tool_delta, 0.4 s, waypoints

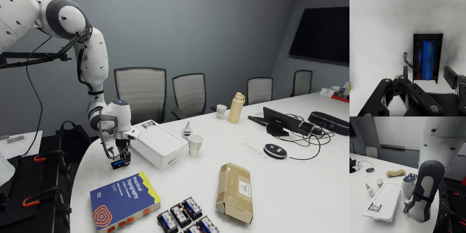R -222 648 715, 0 100 0, -56 0 83, 66. Camera 664, 4 45 89, 100 -8 0

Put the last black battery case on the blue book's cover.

R500499498500500499446
